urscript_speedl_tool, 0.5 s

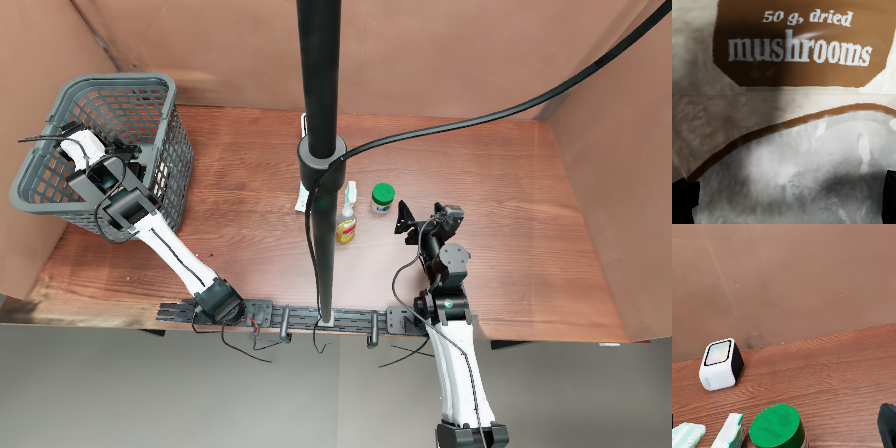R 219 671 394, -13 0 99, 95 29 12, 99. L -588 808 540, -3 98 19, 100 3 0, 72. Camera 880, 1 89 45, 100 -2 0

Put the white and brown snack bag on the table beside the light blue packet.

speedl(in_tool([0.000, 0.000, 0.000, 0.00, 0.00, 0.00]), a=5) # right
rq_move(0) # right
speedl(in_tool([0.008, -0.001, -0.095, 0.08, 0.05, 0.03]), a=5) # left
rq_move(77) # left
